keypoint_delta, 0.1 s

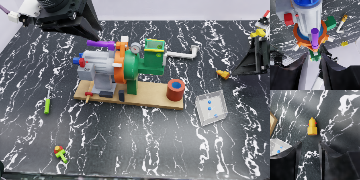R 318 435 470, -67 58 47, 74 49 45, 37. L -105 261 420, 28 94 20, 14 -25 96, 27. Camera 483, -1 74 67, 100 2 0

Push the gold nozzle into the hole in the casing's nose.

R491510508496498495502502501 L500500500501499504499501496
